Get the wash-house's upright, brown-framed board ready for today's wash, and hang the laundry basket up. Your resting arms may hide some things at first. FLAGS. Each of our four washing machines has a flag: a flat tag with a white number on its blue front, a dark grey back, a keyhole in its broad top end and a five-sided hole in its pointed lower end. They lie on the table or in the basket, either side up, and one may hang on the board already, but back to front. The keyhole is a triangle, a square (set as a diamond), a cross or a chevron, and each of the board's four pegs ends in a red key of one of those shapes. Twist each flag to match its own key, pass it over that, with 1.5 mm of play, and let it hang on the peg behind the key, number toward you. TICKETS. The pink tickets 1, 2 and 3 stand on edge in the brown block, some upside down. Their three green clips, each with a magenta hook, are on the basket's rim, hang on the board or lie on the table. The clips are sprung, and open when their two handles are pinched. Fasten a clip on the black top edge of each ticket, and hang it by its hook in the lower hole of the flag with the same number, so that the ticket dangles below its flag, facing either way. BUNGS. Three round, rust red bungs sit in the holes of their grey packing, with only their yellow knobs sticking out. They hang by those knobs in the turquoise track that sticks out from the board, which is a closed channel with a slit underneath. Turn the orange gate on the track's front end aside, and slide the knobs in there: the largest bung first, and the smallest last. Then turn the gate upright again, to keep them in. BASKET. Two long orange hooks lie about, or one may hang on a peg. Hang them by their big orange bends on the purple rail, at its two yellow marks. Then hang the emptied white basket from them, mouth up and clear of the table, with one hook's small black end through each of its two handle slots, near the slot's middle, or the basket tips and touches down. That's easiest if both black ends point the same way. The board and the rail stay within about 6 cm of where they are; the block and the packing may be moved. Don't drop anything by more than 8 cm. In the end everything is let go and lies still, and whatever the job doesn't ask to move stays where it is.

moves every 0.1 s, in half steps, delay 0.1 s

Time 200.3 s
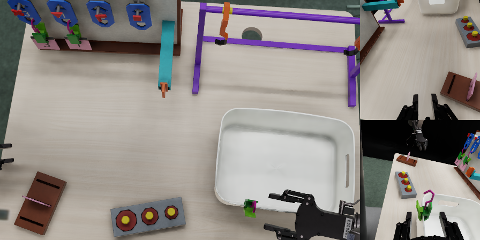C573 R542711272406525523517474595050e628624234 L416723301584551519514514402022e376630235

L500502464495518510500
L500502472496518508500
L502506464495522512500
L502504472497518510500
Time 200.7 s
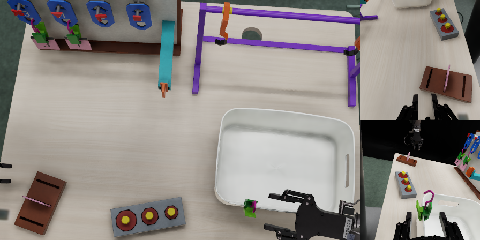C573 R542711272406525523517474595050e628624234 L416724291581559503496510401022e375627235

L503504478496518508500
Re501502490 L503506480495518510500
Re501502490 L505504488496514508500
R504502500 L505502488498512506500
